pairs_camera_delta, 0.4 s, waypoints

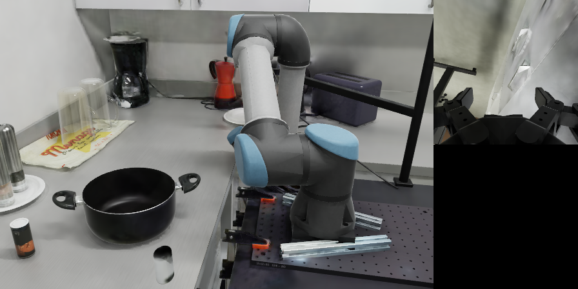R 247 178 1475, 61 74 28, -8 -29 95, 85. Camera 622, 0 -92 -40

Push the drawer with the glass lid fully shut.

position x=+0 y=-1 z=+3 rotation rx=+0.5 ry=+0.6 rz=+0.2 grip=+1
